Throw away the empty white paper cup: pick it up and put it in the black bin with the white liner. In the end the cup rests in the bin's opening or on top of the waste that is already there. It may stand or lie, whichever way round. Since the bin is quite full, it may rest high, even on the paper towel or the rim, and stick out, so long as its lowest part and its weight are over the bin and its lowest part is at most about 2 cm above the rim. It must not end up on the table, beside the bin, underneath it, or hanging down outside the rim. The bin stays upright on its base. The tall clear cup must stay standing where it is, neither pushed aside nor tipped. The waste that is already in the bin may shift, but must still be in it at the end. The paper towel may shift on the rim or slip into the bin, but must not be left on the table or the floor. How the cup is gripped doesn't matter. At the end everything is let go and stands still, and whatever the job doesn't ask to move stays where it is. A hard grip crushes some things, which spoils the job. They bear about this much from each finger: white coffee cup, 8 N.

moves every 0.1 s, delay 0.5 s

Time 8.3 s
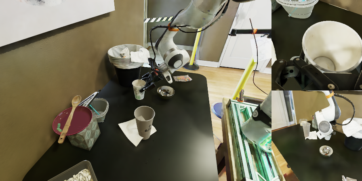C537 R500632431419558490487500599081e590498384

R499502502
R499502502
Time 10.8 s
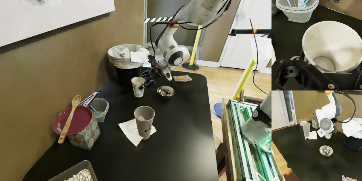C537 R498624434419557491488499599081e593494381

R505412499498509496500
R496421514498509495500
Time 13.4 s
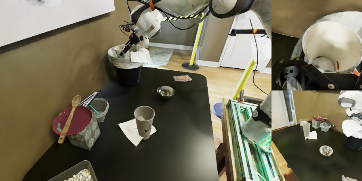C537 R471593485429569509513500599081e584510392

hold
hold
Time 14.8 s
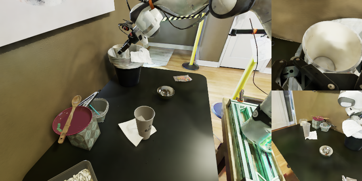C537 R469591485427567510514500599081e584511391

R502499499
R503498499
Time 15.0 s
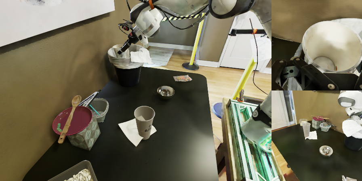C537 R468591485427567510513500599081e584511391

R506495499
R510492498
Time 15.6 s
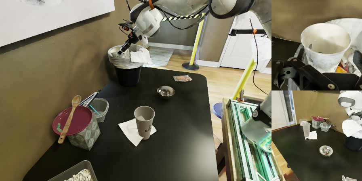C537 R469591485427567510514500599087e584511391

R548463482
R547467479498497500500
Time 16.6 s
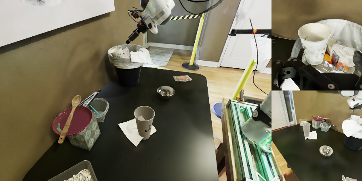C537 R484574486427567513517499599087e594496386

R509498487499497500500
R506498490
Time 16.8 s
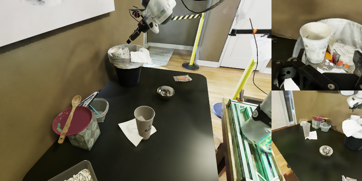C537 R485574486427567513517499599087e595495385

R503498494
R501499498
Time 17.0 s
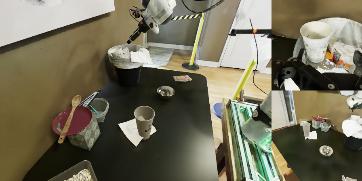C537 R485575485427567513516499599087e595495385

hold
R498502502
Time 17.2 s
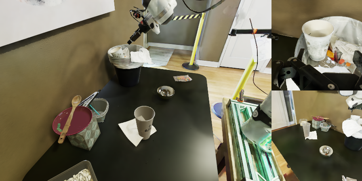C537 R486575484427567511515499599087e596494384

R498502502
R498501503
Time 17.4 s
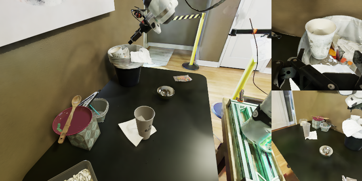C537 R488574482427567510514500599087e597493384

R498501503
R498501503
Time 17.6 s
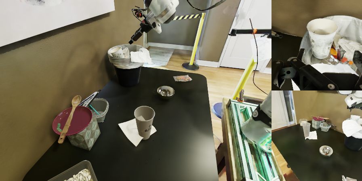C537 R488574482427567510513500599087e597492383

R498501503
R498501503
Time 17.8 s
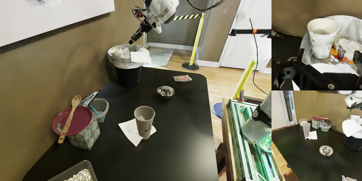C537 R488574481427567510513500599087e597492383

R498501503
R498501503
R498501503
R498500503
R498500503
R498499503
R499499502
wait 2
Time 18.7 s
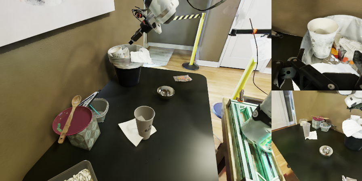C537 R488575481427567510513500599087e597492383

hold
hold
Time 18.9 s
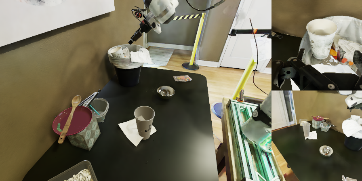C537 R487574482426567510513500599087e597493384

done
